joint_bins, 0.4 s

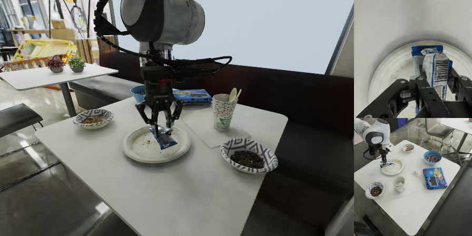R joints 21 41 -9 -106 24 135 24, 563 161 85, -22 15 -96, 50 86 3, 33. Camera 268 471 345, 55 -70 -45, -79 -62 0

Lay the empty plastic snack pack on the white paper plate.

126 134 127 139 127 122 128 1
